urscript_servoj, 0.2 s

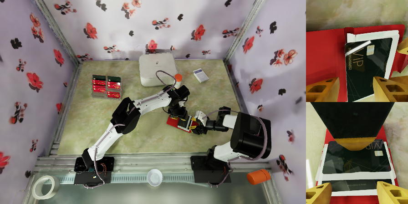R joints -19 86 23 -23 -55 -83, 217 -237 24, 32 76 -57, 92 -40 -2, 50. L joints -57 142 121 -55 22 -36, 247 -171 31, -19 -40 -90, -33 -84 44, 37. Camera -113 -2 851, 50 -1 -86, -1 -100 0
servoj([-0.3395, 1.5050, 0.4095, -0.3985, -0.9647, -1.4565]) # right
rq_move(117) # right
servoj([-0.9909, 2.4717, 2.1121, -0.9665, 0.3894, -0.6334]) # left
rq_move(153) # left

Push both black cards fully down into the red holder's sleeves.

servoj([-0.3340, 1.5202, 0.4149, -0.3861, -0.9612, -1.4641]) # right
rq_move(119) # right
servoj([-0.9938, 2.4682, 2.1014, -0.9386, 0.3884, -0.6383]) # left
rq_move(157) # left
